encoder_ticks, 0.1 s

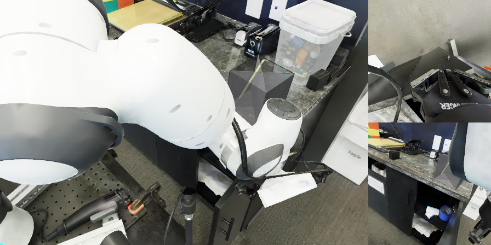R joints -56 49 27 -103 -34 146 -79, 552 -310 351, 1 0 -100, -94 33 0, 0. Camera 143 -474 1055, 47 52 -71, 74 -67 0
1416,2607,2353,872,1664,3703,1151,0

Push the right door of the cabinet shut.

1439,2633,2338,869,1641,3731,1153,0
